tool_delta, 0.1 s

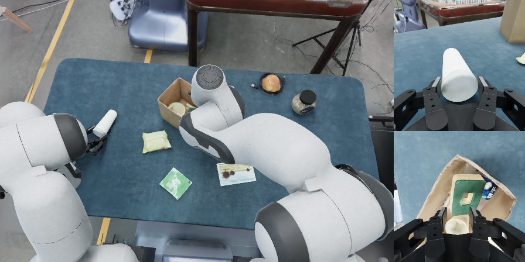R 31 894 487, -2 96 27, -9 27 -96, 36. L -391 1051 448, 50 42 76, 84 0 -55, 52. Camera 1087, 1 92 40, 100 -1 0

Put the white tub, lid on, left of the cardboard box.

R498499507500500500501 L500499505500502501460
